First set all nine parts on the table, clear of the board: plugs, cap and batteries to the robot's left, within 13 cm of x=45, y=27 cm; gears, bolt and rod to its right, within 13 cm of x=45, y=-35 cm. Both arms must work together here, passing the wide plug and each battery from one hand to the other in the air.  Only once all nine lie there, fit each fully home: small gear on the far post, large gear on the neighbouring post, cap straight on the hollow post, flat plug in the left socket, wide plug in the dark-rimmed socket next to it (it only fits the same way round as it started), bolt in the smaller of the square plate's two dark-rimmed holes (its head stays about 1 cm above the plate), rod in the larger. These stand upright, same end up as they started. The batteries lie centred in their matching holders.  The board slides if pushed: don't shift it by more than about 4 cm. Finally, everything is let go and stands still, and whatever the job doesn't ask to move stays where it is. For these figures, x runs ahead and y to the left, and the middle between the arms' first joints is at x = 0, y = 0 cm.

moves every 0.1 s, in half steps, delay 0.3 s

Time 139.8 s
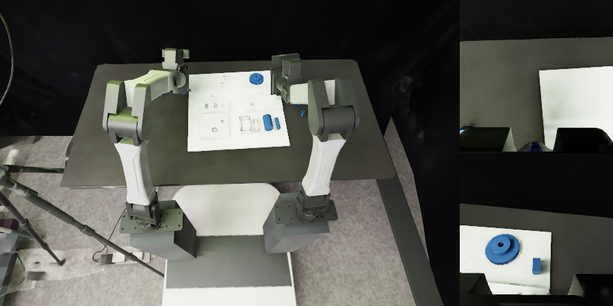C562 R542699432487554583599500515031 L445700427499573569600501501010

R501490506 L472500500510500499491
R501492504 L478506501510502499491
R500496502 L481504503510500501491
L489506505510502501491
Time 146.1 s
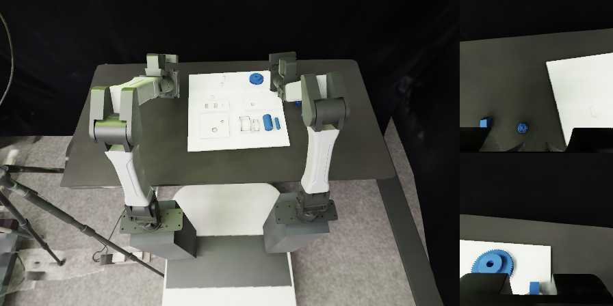C562 R542704442489549586599499513010 L443698420515570570598497482025

R495444495 L559480472513560492500
R489418490 L559482468513560492500
R476418484502486500491 L558482464513560492500
R462422482506472501491 L556484460513558494500
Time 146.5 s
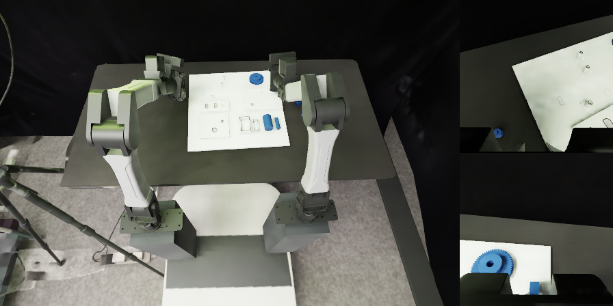C562 R542704441489550586599499513010 L450696417536565566590494457025

R447440472508458501491 L559484458511558494500
R433462458506446501491 L559486454509560493500
R425478443502440498491 L559486452509560493500
R418482440502436498491 L557486454509560491500
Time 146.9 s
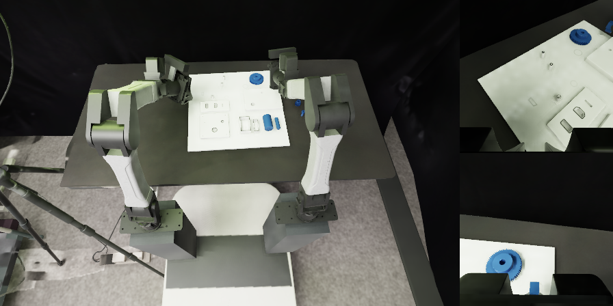C562 R538695438483550585598500520010 L458695414555560557575494434025

R416476439504436499491 L556484460509558491500
R416470441508436501491 L556484464509558491500
R418468440508436501491 L556492464507558491500
R420470438508436501491 L555502457503560492500
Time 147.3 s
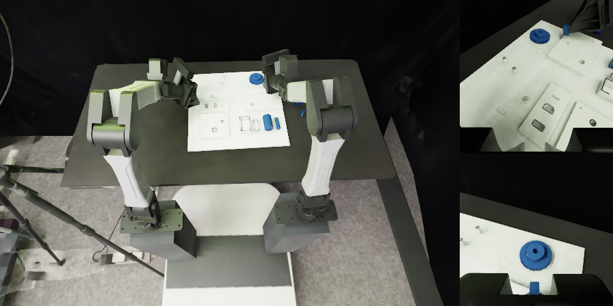C562 R529697430461552576589501545010 L466694408571556542554494416025

R422472436508436501491 L554510451501558492500
R423476434506436501491 L552510449501558492500
R423476432506436501491 L550506447501558492500
R423476432506436503491 L550504449501558492500
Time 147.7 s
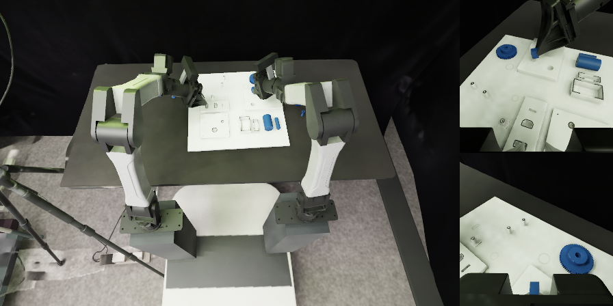C562 R517696422441551562573501569010 L474691405582552523529498404025

R423472434508436503491 L532504458501542494500
R424466439508436503491 L517506466499526496500
R429462447510440503491 L504506472495512495500
R436464456509446505491 L500506486496506497500
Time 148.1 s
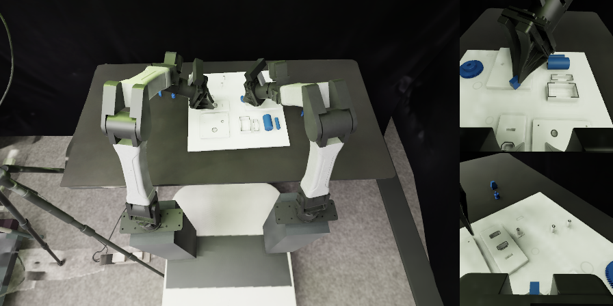C562 R507697411426552542550503586010 L482691401587550502502501400025

R449474462507454505491 L499506494
R466484473503468505491 L499506496
R473490476502472502491 L500504498
R475492480502476502491
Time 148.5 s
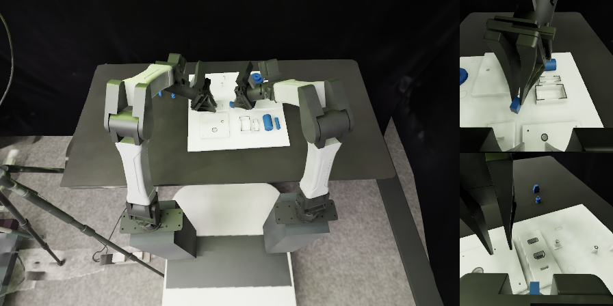C562 R497693404417550523526500596010 L482691397587549498497500400025

R472492484502476502491
R472490486503478505491 L499498504
R475488488503480505491
R477488489503482505491
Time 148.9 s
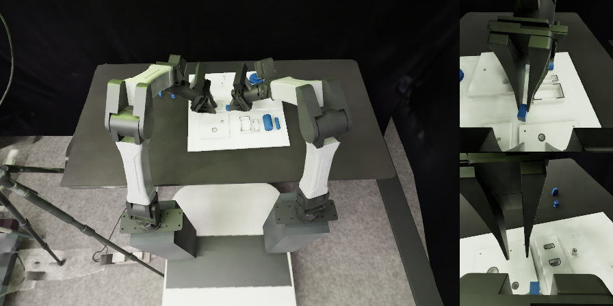C562 R494694400415551514516501599010 L482692397587548496496499400025

R477486491503482505491
R477488493503484505491
R482488497503486505491
R486488500503490505491
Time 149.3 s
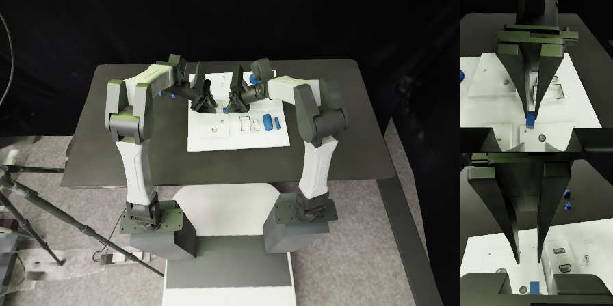C562 R492694398414551507509501600010 L482692397587548496496499400025

R489488505503492505491
R489486505503494505491
R489486506503494505491
R489486506503494505491
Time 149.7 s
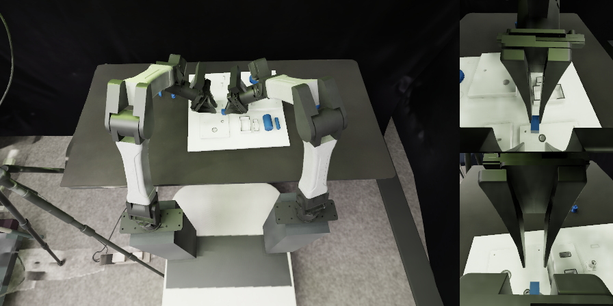C562 R491694397414551504506501600010 L482692397587548496496499400025

R491488507503496505491
R494492501
hold
hold
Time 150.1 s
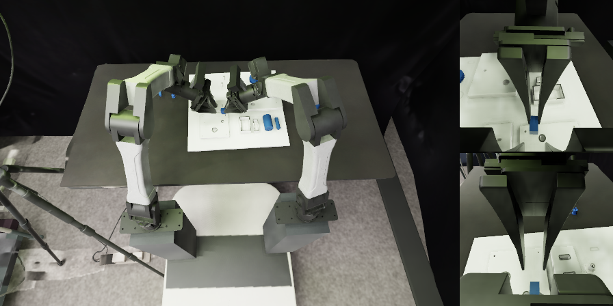C562 R490692398413550504504499600010 L482692397587548496496499400025

hold
hold
hold
L508500499
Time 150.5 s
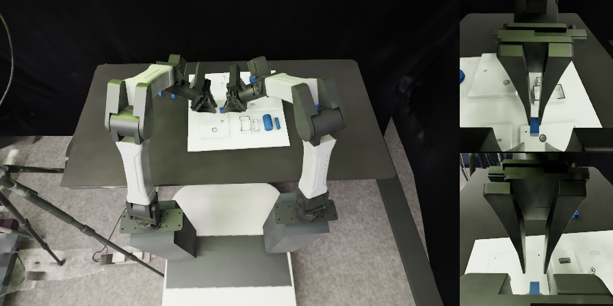C562 R490692398413549503503500600010 L482692397588548496496499400025

L514500498
L518500499
L517502496
L519502493
L517504492
L519504493
L520504491497500504500
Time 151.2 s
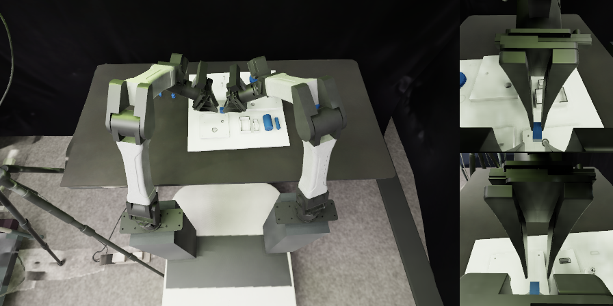C562 R490692398413549503503500600010 L485691398588548497496500400025

L514506490
L505506491497500506500
L499508492497498506500
L497508493497498506500
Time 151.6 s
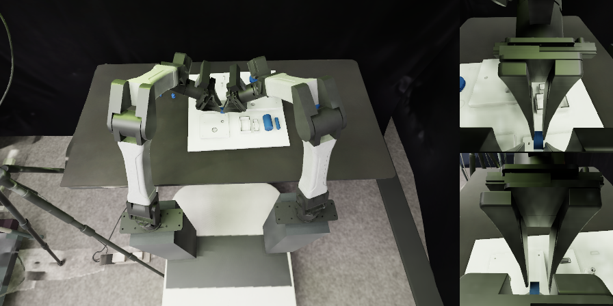C562 R490692398413549503503500600010 L488691398588547496496500400025

L497508492
L499508492
L499506492
L499504492
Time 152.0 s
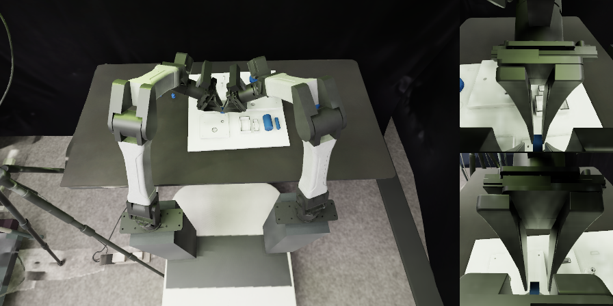C562 R490692398413549503503500600010 L488691398588548497496500400025

L499502494
L499498496
L500494498
L500492500
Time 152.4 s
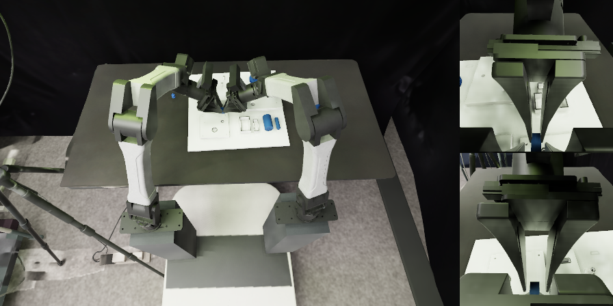C562 R490692398413549503503500600010 L488692397587549496497499400025

L500492500
L500492500
L500492500
L500492500
L500492500
L500494500
L500496500
hold
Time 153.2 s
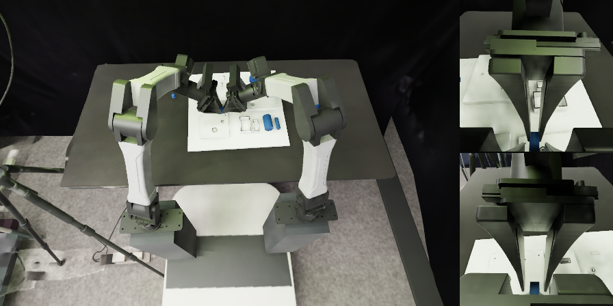C562 R490692398413549503503500600010 L488692397587550496497499400025

hold
hold
L500500500500500500475
L500500500500500500475
L500500500500500500487
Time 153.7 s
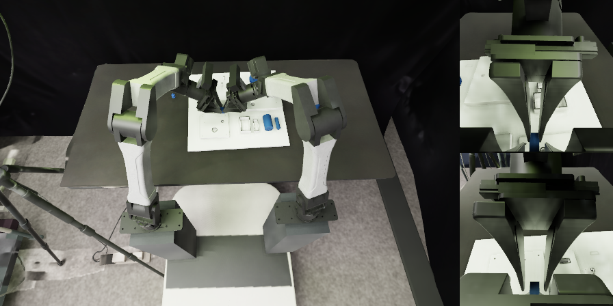C562 R490692398413549503503499600010 L488692397587549497497499400025

L500500498498500500492
L500500498498500500492
L500500498498500500492
hold
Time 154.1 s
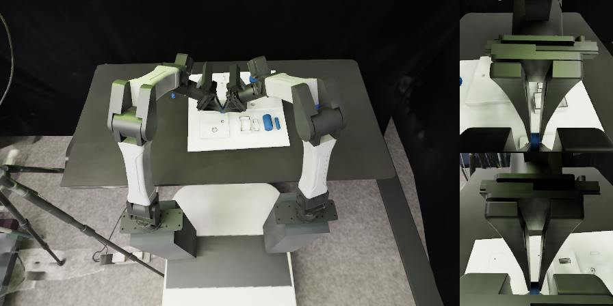C562 R490692398413549503503500600010 L488692397587550497497499400009

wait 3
R500502500500500500517
R500502500500500500517
R502502500500500500517
R502502500
R516502498 L481500507
R531502498 L458500508504500499492
R541502494 L435502503
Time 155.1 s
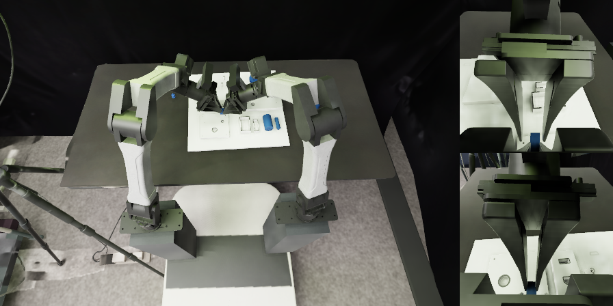C562 R490692398413549503503499600027 L487692396587550496497498400009

R552500491 L417500500506498499492
R553496483494516501520 L410500493504496499492
R546490472493530503520 L415500486
R541482468495542503510 L418500478505500497492
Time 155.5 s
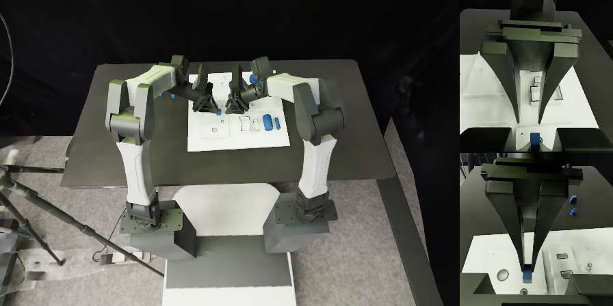C562 R494694399414550505504498600027 L480693396586550497498497400009

R538470487504550503500 L419500474
R537464507508554503500 L419500472505500497492
R541466512508558503500 L419500472
R545472511506560503500 L421502472505500497492
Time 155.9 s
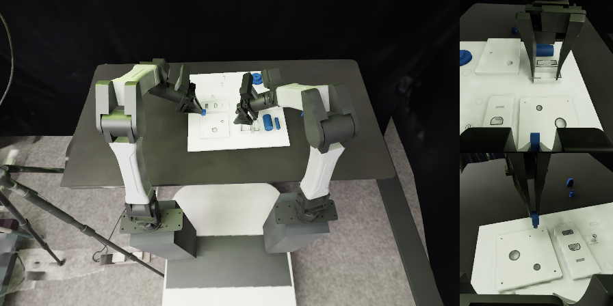C562 R502696390416552517523504597046 L464693395587550500502497400009

R548478507504562503500 L421502472504500499492
R548478505504562503500 L421506476502500498492
R546478505502562502500 L418510478502500498492
R546480501502562502500 L426530481
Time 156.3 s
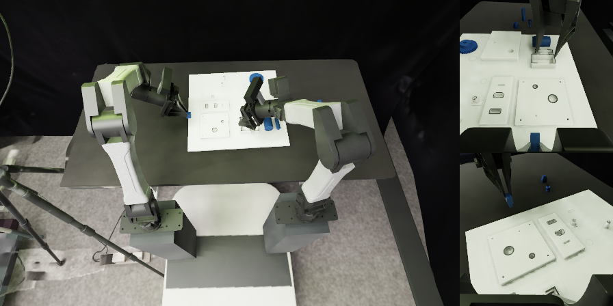C562 R508695388423553537545503589046 L452692391587549503504498400009

R545482496502560500500 L432554484502502500492
R546486490500560500500 L453582487
R548488489500560502500 L471598492499506504492
R550490489500560502500 L485582492499506504492
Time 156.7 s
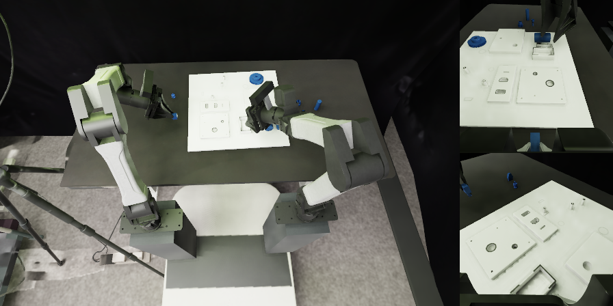C562 R516693386438553558569501572046 L441692389588547507508500400009

R550492487498560502500 L488560496501506504492
R551494485498560502500 L490538501503504505492
R553498479496562501500 L492530501503504505492
R552506475492562499500 L492530501
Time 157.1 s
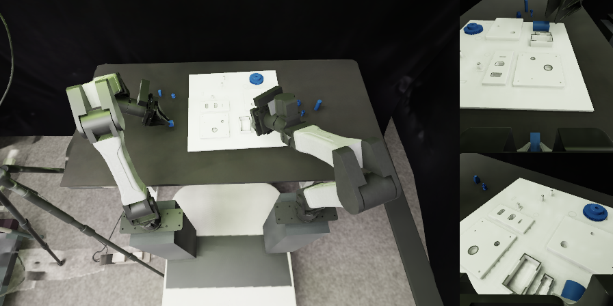C562 R522692383457553573586500551046 L438701388588547505507498400009

R550512475490564499500 L492528499
R546522478490548499500 L494526497
R541526482492534499500 L497520495
R535526483494520499500 L496510497
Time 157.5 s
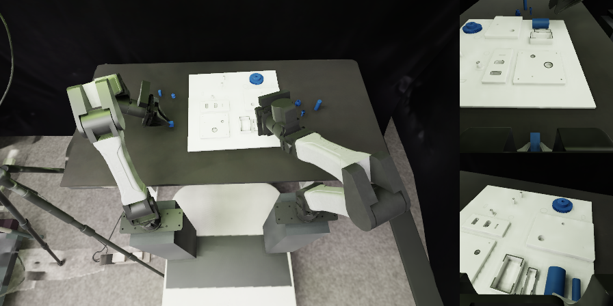C562 R527691381480553583597500523046 L437703388588548505505500400009

R524524485496512499500
R518518488498508500500
R515512492500506502500
R513508496502506502500
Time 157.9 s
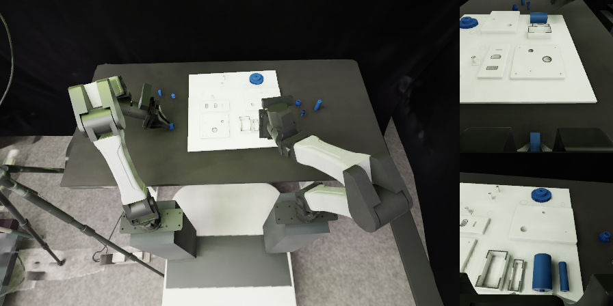C562 R531694379489555583599499514046 L437705388587548504505500400009

R508502499
R506496503
R503492505
R503492505
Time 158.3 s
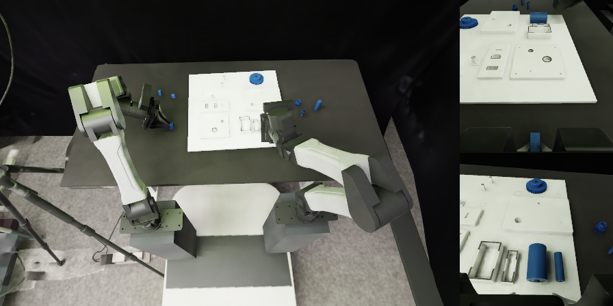C562 R533697377491557582599498512046 L437705388587548504504500400009

R504494503
R504494503
R502496502
hold
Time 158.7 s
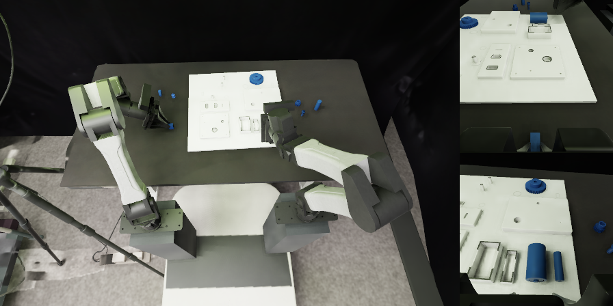C562 R533697378492556582599498511046 L437705388587548504505500400009

hold
hold
hold
hold
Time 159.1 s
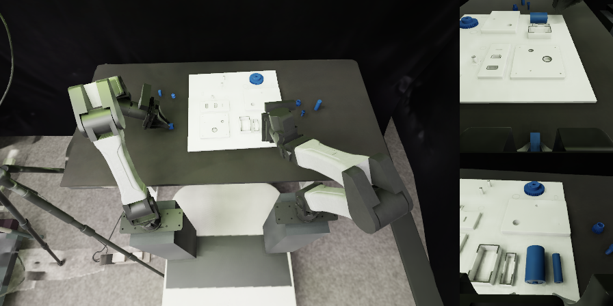C562 R533697378492555583599499510046 L437705388587548504505500400009

hold
R498506516 L500500500500500500516
R497512534 L500500500500500500516
R495518550 L500500500500500500515
R488516557
R480498556506494503500 L500480502500498498500
R476486551509492505500 L498466502500496498500
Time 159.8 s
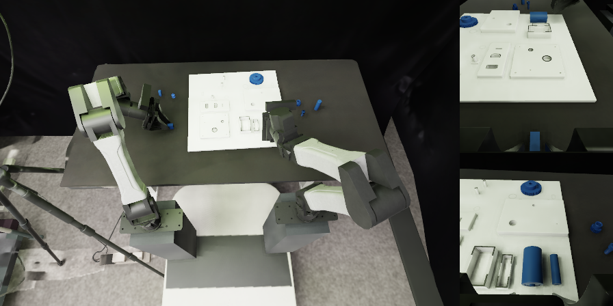C562 R535701380495558581600498507046 L437705388587549504505499400025

R478484539510492503500 L496458501500494498500
R482486530508492503500 L498462500
R484492524504494501500 L498456500
R485492522504494501500 L500452502502494498500
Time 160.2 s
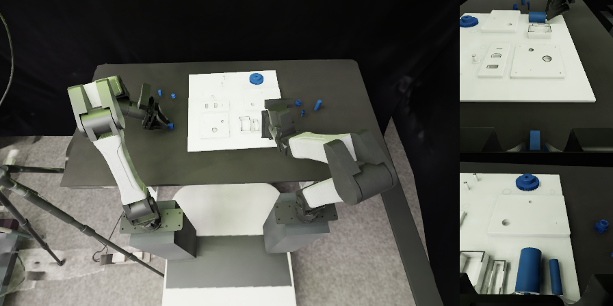C562 R534703385494557582600500507046 L436704388587549504505498400024

R487496520502494500500 L499448504504494501500
R487496518502494500500 L499446504504494501500
R487496518502494500500 L500448502504494499500
R487496518502494500500 L500450502504494499500
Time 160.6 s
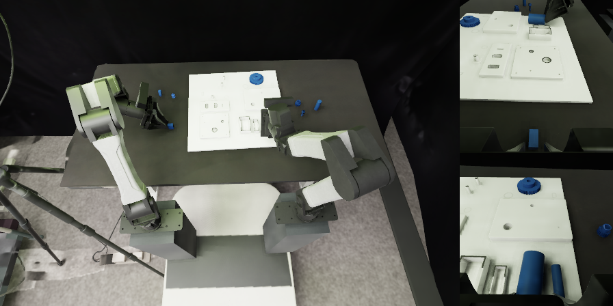C562 R534703386493557582600500508046 L435702387587548504507497400024

R487496518502494500500 L500454502504494499500
R488494516 L502460502504496499500
R488494516 L503462505504496499500
R488492514 L503466505504496499500
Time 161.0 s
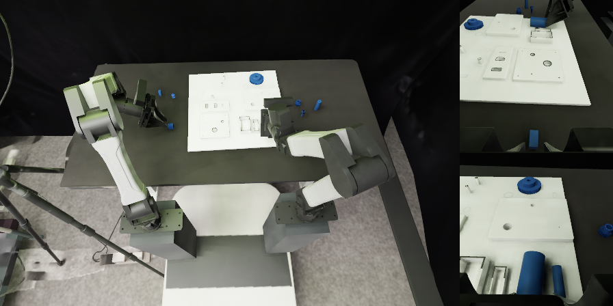C562 R534704387493557582600500508046 L435699387587549505508497400024

R488492514 L503468505504496499500
R490494513 L503468505506498499500
R493496507 L503468505506498499500
L503472505506498499500
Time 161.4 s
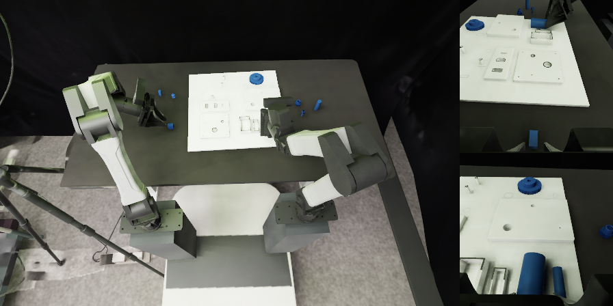C562 R533703388493556582600500509046 L435698387587549505508496400024

L503480505
L504492503
hold
hold
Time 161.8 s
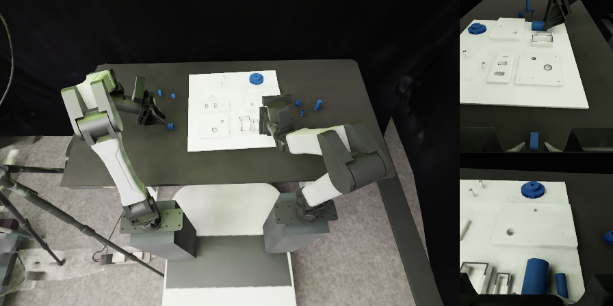C562 R532703389491556583599500510046 L435695388587549507509499400024

hold
hold
L500504498
hold
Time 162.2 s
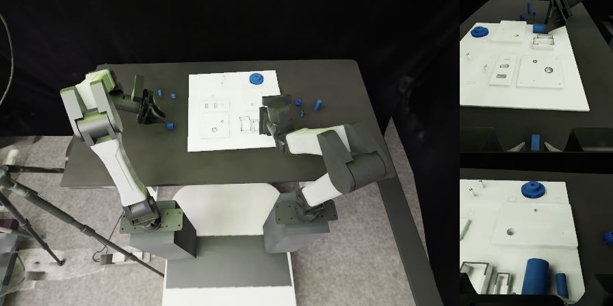C562 R532703389491556583599500510046 L435694388587548508510499400024

L500504498
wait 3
R500502498500500500474 L527502506500502502525
R500502498500500500474 L557500512500504502525
R500502498500500500486 L578498517499506504515
R502502498500500500490 L594492522501508504500
R502502498500500500490 L591486525503506505500
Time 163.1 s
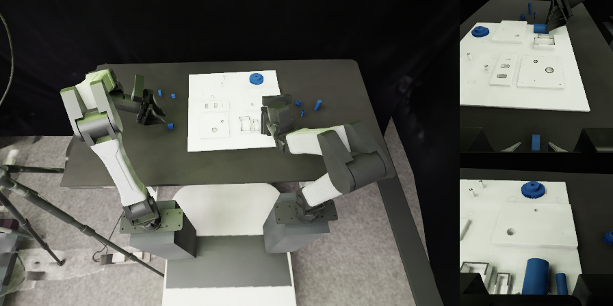C562 R532703389491556583599500511030 L436695388587549508510498401051

R500502498500500500490 L583488528503504505500
R500486498 L581490526503502505500
R500470498 L583492526503502505500
R494446501 L585490526503504507500
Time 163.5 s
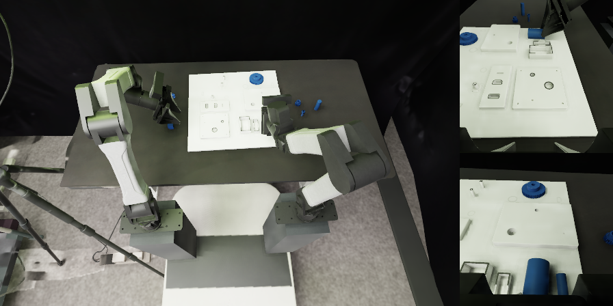C562 R532703389491556583599500511030 L453694391586551501503497400048

R483422504 L585488528503504507500
R477430509502486500490 L583488530503504507500
R473456504500470500490 L579486538505504509500
R468490495496456497490 L550494531505500509500
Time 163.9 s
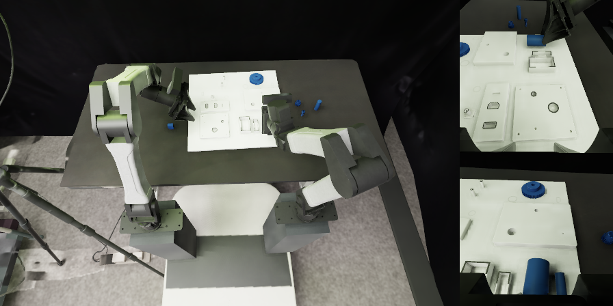C562 R532698389491556582599500511030 L466694393586552497499497400048

R458504494495446495490 L523504524503498508500
R447500500499442496490 L500518512499496508500
R438496507500440498490 L490520511499496508500
R436490511502438498490 L493518509499496506500
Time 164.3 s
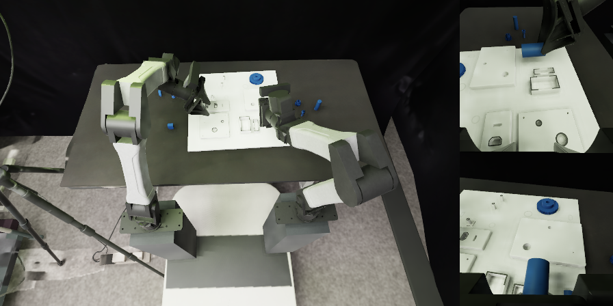C562 R527693390478555580596501526030 L478690396585552496495500400048

R437484513504438501490 L493518509499498506500
R438484511504438501490 L493518507
R440488508502438500490 L495514503
R441492504502438498490 L497508504
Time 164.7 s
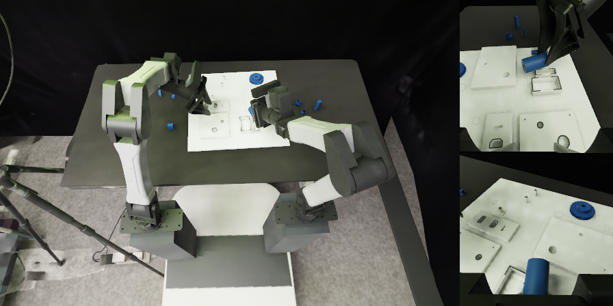C562 R518693392456556570585501553030 L477690397584553497496500400048

R441496502500438498490 L497498504
R443496500500438498490 L499496504
R444496498500440500490 L499496504
R446496496500440500490 L500496502
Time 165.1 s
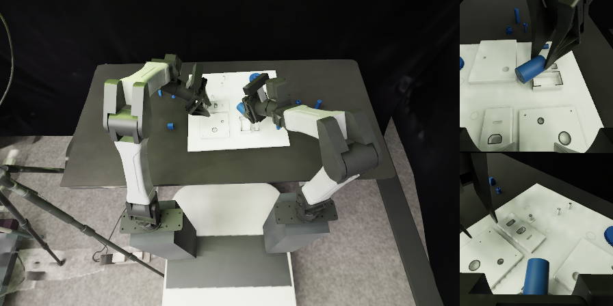C562 R509692395438555555566500575030 L477693397583555496497498400048

R446498494500440500490
R463498491498454500490
R466500487498458500490
R468500483498460500490
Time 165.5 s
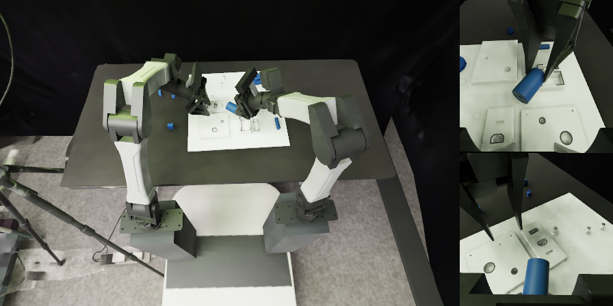C562 R501692398425555536543499590030 L476692397583555497497499400048

R467500489498462500490
R473500488498470500490
R476500484498474500490
R478500483496474499490
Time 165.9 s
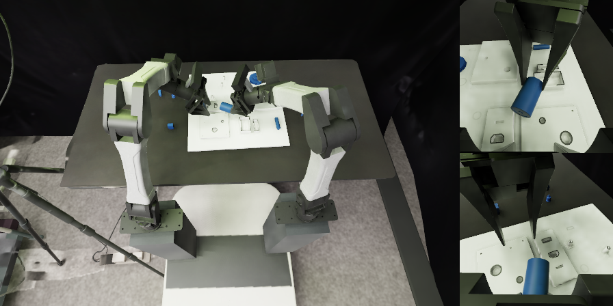C562 R497691399420555522526499597030 L476692397583555497497499400048

R475500488496474499490
R475500490498474500490
R475500488498476500490
R478500485496478501490
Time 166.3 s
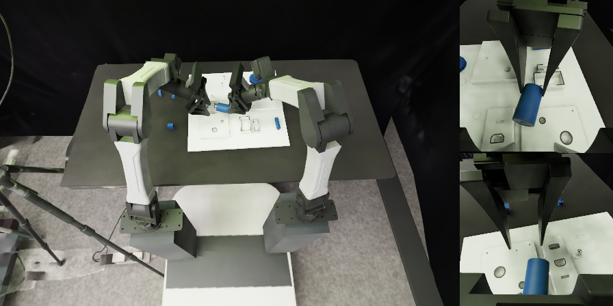C562 R494691399418555513515499599030 L476692397583555497497499400048

R484500486496484501490
R490500486496490501490
R494500487498492500490
R493498491498494502490
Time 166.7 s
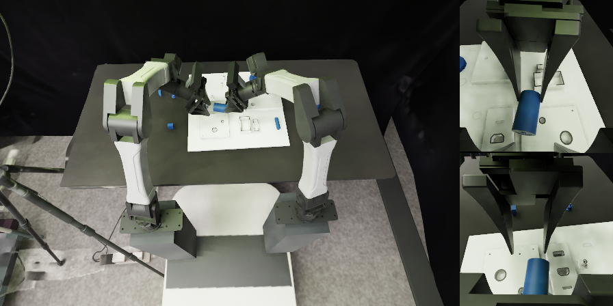C562 R491691399417555506506499600030 L476692397583555497497499400048

R493498493
R493496495
R494498497
R496498497
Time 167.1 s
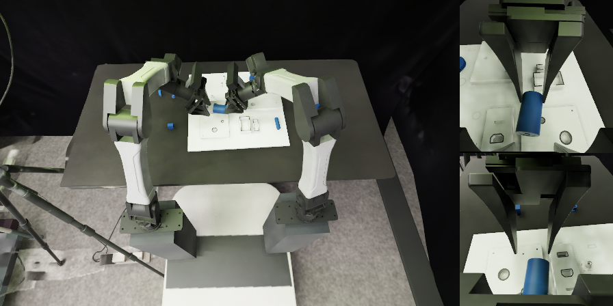C562 R491691398417555503504500600030 L476692397583555497497499400048

hold
hold
hold
L512500500500502500500
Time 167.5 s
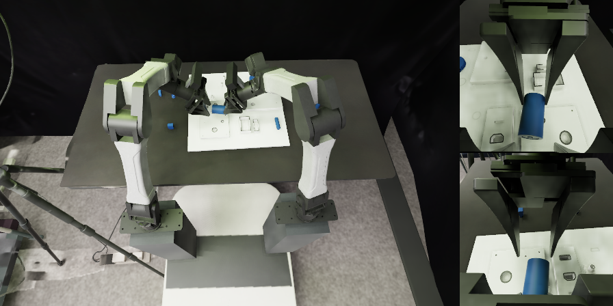C562 R490691397416555502502500600030 L476692397583555497497499400048

L524498499500504500500
L532498501500508500500
L538498501502510500500
L543502498500510502500
L539504494498510502500
L533504495498508502500
L521504497
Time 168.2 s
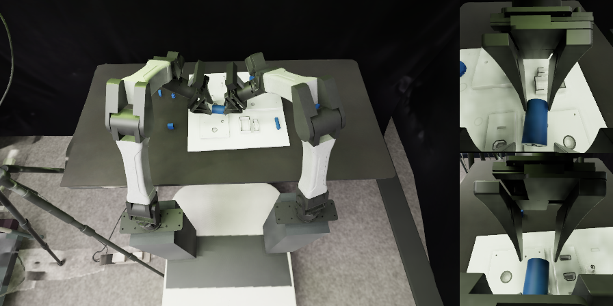C562 R490691397416555502502500600030 L480692398583555495493501400048

L517504496
L521504495498504502500
L525504496497506504500
L527504496499506504500
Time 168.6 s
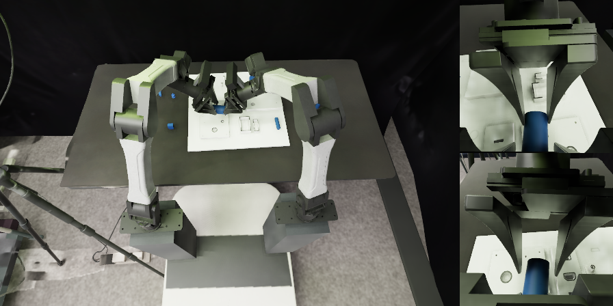C562 R490691397416555502502500600030 L483692398583555492491500400048

L521504495
L511506495
L507506497
L504506499
